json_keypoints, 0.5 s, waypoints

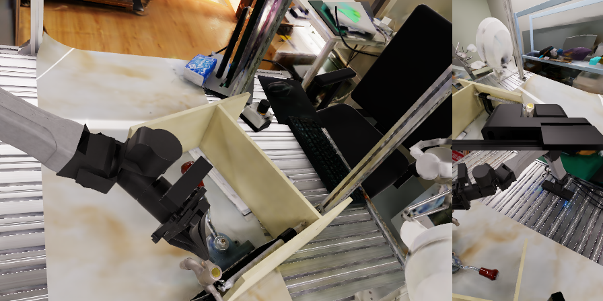R 583 -259 192, 67 -70 -24, -74 -67 -10, 0. Camera 325 -509 765, 45 57 -68, 89 -30 34
{"arm": {"points": [502.7, -174.6, 221.0, 590.5, -252.1, 192.9, 575.8, -265.5, 190.9]}}

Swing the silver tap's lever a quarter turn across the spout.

{"arm": {"points": [496.1, -170.5, 213.7, 582.2, -247.8, 180.2, 567.3, -261.1, 178.7]}}
